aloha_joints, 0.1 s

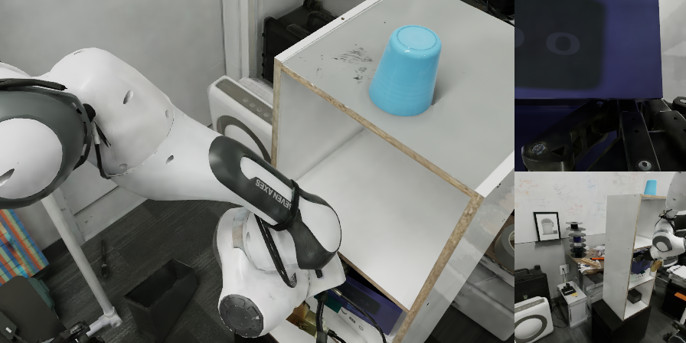R joints 26 38 -35 -124 146 136 -144, 657 -69 -122, 81 17 -56, -20 98 0, 6. Camera 197 -353 745, 43 46 -78, 73 -68 0
[0.458, 0.663, -0.612, -2.162, 2.553, 2.382, -2.522, 0.07]

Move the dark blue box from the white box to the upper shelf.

[0.465, 0.643, -0.619, -2.177, 2.535, 2.388, -2.518, 0.00]
